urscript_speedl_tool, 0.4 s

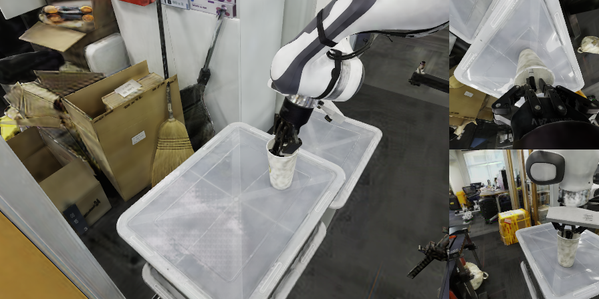R 120 594 583, -27 95 -14, 16 -10 -98, 31. Camera 729, -3 70 71, 100 5 0

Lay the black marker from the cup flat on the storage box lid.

speedl(in_tool([0.000, -0.001, 0.002, 0.00, 0.00, 0.00]), a=5)
rq_move(165)
